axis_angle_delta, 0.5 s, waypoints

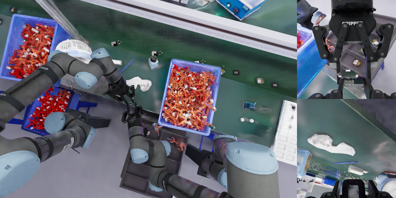R 209 121 152, 72 41 -56, -59 78 -18, 48. L 225 137 172, -47 -53 -71, -58 79 -20, 35. Camera 149 1 1008, 15 4 -99, 29 -96 0

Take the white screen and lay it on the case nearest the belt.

right position: 0.3 0.1 -0.2; rotation: -0.33 0.08 -0.94 0.1; gripper: 4.8
left position: 0.0 0.0 0.0; gripper: 0.0
